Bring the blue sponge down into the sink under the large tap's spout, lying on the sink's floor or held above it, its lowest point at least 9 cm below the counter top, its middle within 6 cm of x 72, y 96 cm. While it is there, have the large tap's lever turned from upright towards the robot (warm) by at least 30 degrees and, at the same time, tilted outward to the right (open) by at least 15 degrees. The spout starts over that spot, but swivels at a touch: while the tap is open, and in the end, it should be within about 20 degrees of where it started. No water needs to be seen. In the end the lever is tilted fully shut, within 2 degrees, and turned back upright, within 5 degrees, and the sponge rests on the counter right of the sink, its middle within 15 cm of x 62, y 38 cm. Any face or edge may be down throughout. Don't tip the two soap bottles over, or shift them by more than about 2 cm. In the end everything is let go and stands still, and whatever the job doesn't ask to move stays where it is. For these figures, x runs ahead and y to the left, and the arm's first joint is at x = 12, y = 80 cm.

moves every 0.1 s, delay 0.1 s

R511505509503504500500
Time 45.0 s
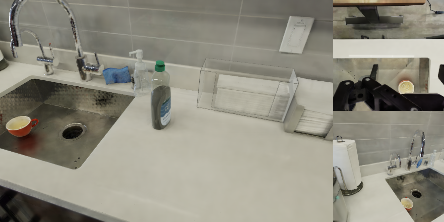C537 R345535368491597479405498533089e348454264

R522510518505508499500
R524511520505509499500
R530514524506512499492
R532516528506513498492
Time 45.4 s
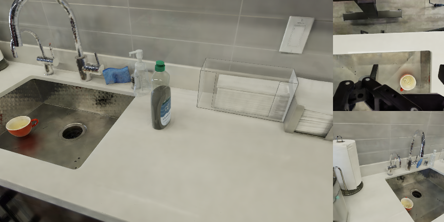C537 R349537372490598483407497537088e348454265

R535518531507515498494
R529514525505512498500
R530515525505512498500
R531515528506512498500
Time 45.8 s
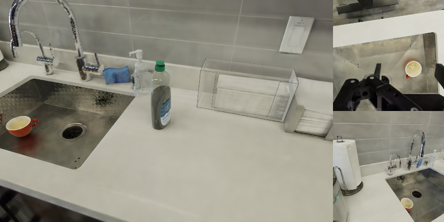C537 R357542380489599491412494547081e349453269

R535517531507514497500
R529514525505511497500
R530515525505511498493
R532515527506512498493
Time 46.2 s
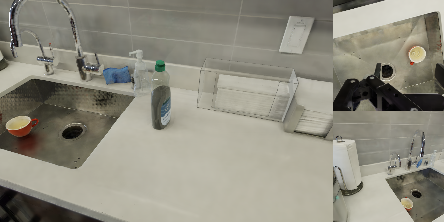C537 R365546388489599498417492555080e350452274

R536516531506513497495
R530513524505511498500
R531514525504511498500
R532513528505511498500
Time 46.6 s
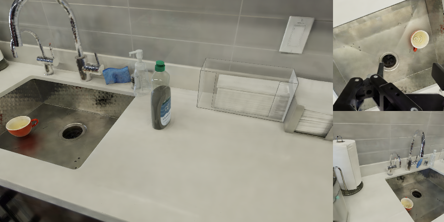C537 R373551395490599505423489563074e352452280

R536514533506512498500
R531511528504510498500
R532512529504510498493
R534512531504511498493
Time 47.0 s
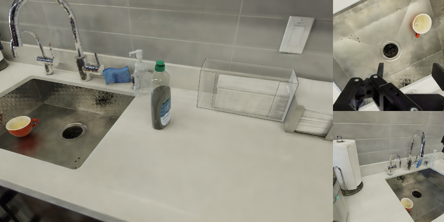C537 R381556402492599512429486569073e355452286

R538513535505512498494
R532510529504510498500
R534512529504509499500
R536512531504510499500
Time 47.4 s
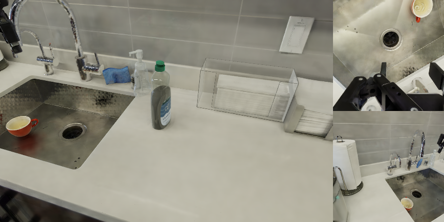C537 R389560410494598518435483574067e358453292

R539514534505511499500
R533511529504509499500
R533513530504509499493
R534513533504509499493
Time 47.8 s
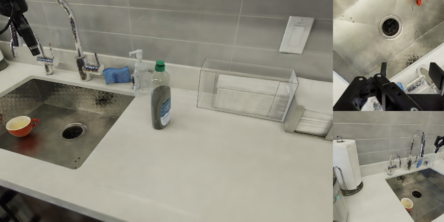C537 R398564416497597522441480578066e362455300

R537515536505510499495
R531512530504509499500
R532514531504509500500
R533515534504509500500
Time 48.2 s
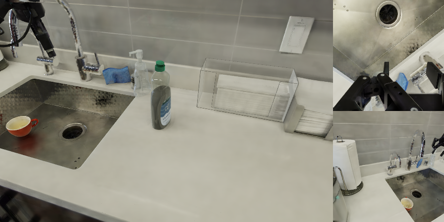C537 R406569424500596527447477582059e366458307

R536516537505510500500
R530513532504508500500
R530516533504508500496
R531516536504509500500
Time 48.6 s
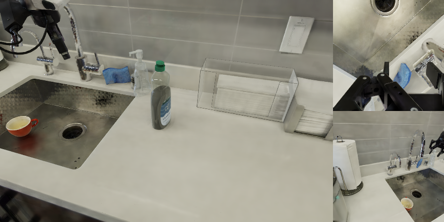C537 R414573431502595530452475584059e370461314

R534518539505509500500
R529515534504508500500
R530517535504508500500
R531517537505508501500
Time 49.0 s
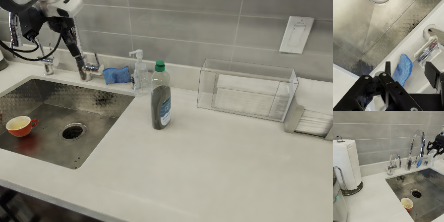C537 R422579439505594533457472586055e374467322

R533519541505509500500
R528515535504507500500
R529518536504507500500
R529518537505507500500
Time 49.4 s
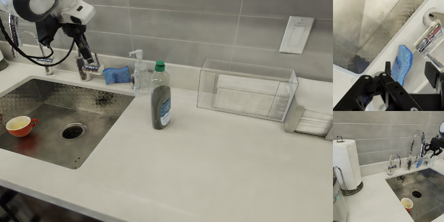C537 R429584447507593536462470587055e378473329

R529518538505507500500
R527517535504507500500
R524515532504506500500
R521512529503505500500
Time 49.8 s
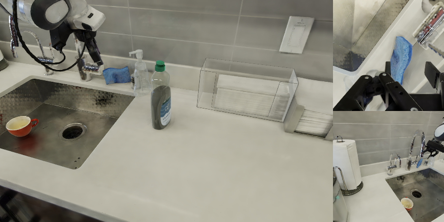C537 R435589454509592538466467588055e381480336

R518509525503505500500
R516507522503505500500
R514506519503504500500
R512505517502504500500
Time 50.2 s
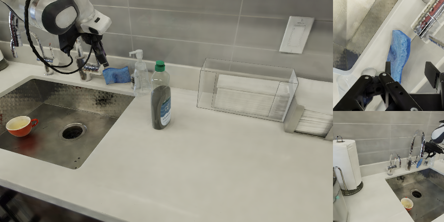C537 R438593459510591539468466588055e383486339

R512504516502503500500
R511504515502503500500
R511504514502503500500
R509503512502503500500
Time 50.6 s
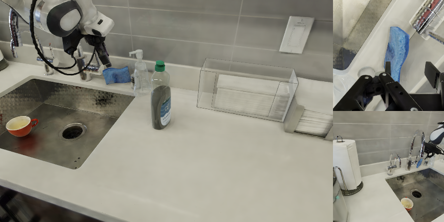C537 R440595462511591540469465588055e384489341

R508501509502503501500
R507499508501503501500
R507498507501503500500
R506498506
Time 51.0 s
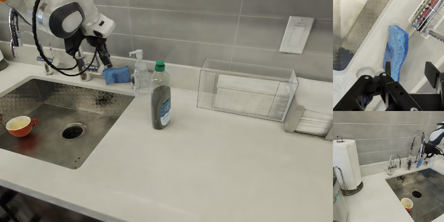C537 R441596463511591540470464588055e385491342

R506499505
R504499505
R502500504
R500500502
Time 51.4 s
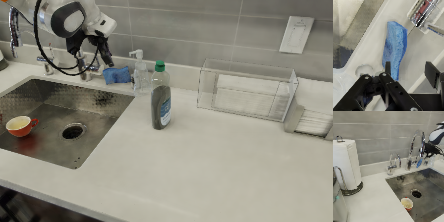C537 R442595464512590541471464589055e385491343

hold
hold
hold
hold
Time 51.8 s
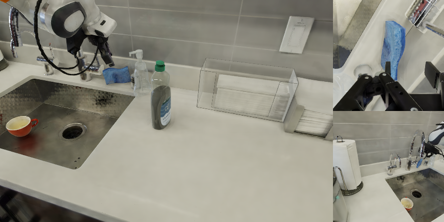C537 R442595465512590541472463589055e385492343

hold
hold
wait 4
R502510504500505500500
R504522508500510500500
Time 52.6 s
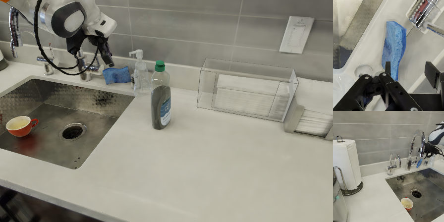C537 R442595464512591541472464589055e384493344

R505532509500509500500
R505536510501506500500
R507534510501504499500
R510527510502503498500
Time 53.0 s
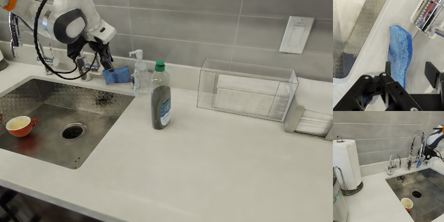C537 R442603465513592538480465592055e384496346

R510518510503502498500
R508514510504502498500
R507512509504501498500
R507511508503501498500
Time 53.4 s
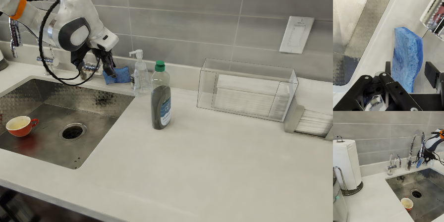C537 R443609465514592537481466592055e384501348

R507512507503501498500
R507512507503501498500
R507512506503501498500
R507510506503501498500
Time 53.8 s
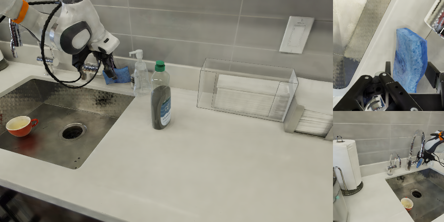C537 R444611466514592537481466592055e385503349

R506507506503501498500
R506504506504501498500
R506503506504501498500
R505502505503501498500
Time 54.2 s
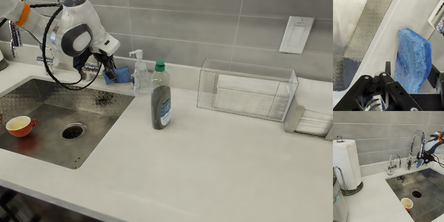C537 R444613466515592537481466592055e385505350

R505503505503501499500
R504503504
R503502503
R502501502
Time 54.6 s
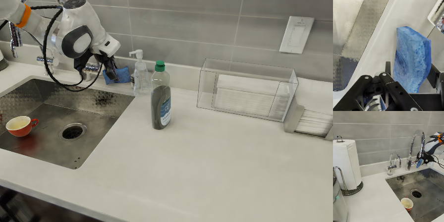C537 R445614467516591539481464592055e385505350

hold
hold
hold
hold
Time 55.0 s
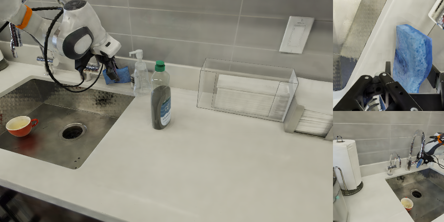C537 R446614467516590539482464591055e385506350

R498500500
R498500500
R498500499
hold
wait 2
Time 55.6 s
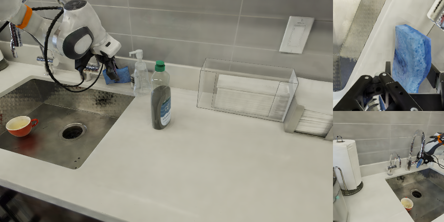C537 R446614467516590540482463591055e386506350

hold
R499500499500499500460
R499500499500499500460
R500500499500499500460
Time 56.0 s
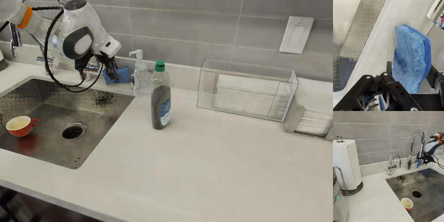C537 R446614468516590540482463591047e386506350

R500500499499499499460
R500500499499499499468
R500500499499499499478
R500500499499499499489
